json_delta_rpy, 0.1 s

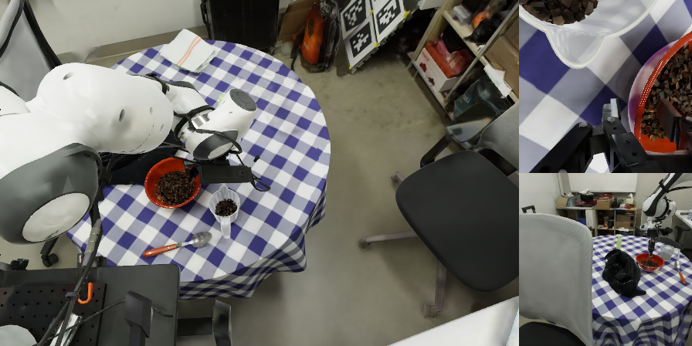R 448 -347 47, -11 43 -90, -18 88 44, 40. Camera 11 -503 921, 46 -2 -89, -5 -100 0

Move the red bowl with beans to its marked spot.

{}
